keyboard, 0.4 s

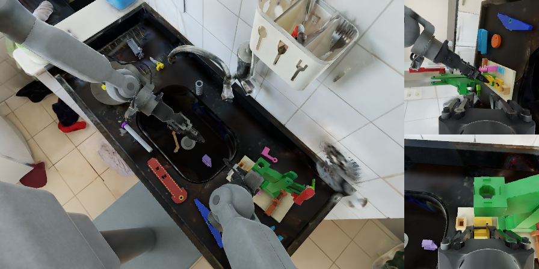R 163 839 155, 30 86 40, 78 2 -63, 24. L -6 736 248, 78 39 -49, -34 92 19, 31. Camera 1080, 0 94 34, 100 0 0

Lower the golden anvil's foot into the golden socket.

R> d10 f5 w4 e1 l1 x24
